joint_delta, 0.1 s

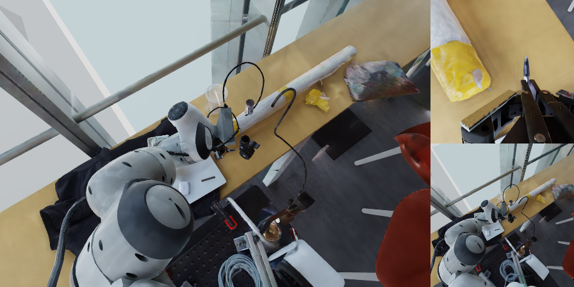R joints 24 65 -43 -105 29 146 -90, 525 -274 67, -23 -38 -90, -87 49 2, 6. Camera 231 -21 967, 34 -24 -91, -57 -82 0

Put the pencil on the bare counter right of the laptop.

R455501498507521482518494
